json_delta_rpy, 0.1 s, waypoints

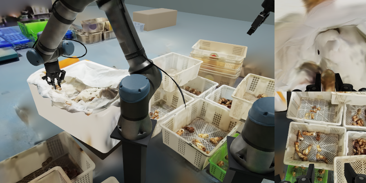R 499 -206 752, 13 33 -93, 93 -36 0, 50. L 185 793 423, 6 7 -100, 91 -41 2, 25. Camera -580 16 979, 81 28 -52, 33 -94 0

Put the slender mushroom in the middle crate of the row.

{"right": {"position": {"x": 0.4, "y": -0.3, "z": -1.0}, "rotation": {"roll": -0.8, "pitch": 0.0, "yaw": 0.3}, "grip": 0.56}, "left": {"position": {"x": -3.9, "y": -2.1, "z": 45.8}, "rotation": {"roll": 0.3, "pitch": 0.0, "yaw": 0.1}, "grip": 0.29}}
